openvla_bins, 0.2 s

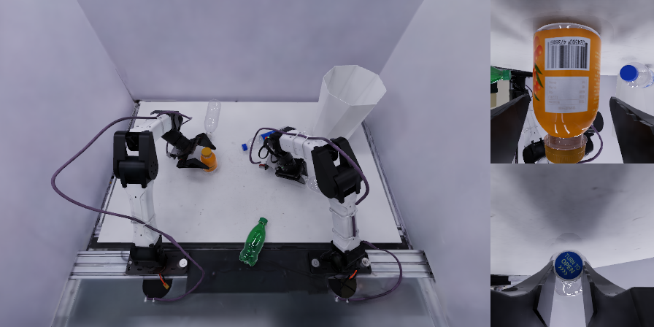R 232 60 920, 42 51 75, 40 -84 35, 29. L -149 -24 929, 62 54 58, 23 -82 52, 93. Camera 854, 0 -51 -86

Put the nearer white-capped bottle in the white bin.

127 121 119 131 128 128 0 115 114 116 139 128 138 255
